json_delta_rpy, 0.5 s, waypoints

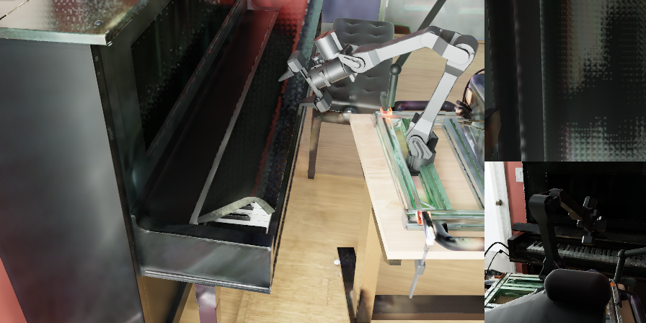R 364 -166 155, 75 -30 -58, -58 11 -81, 83. Camera 462 1209 918, 3 -80 -60, -100 -3 0

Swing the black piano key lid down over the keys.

{"arm": {"position": {"x": -14.9, "y": 2.9, "z": -29.3}, "rotation": {"roll": -0.9, "pitch": -6.5, "yaw": 0.2}, "grip": 0.95}}
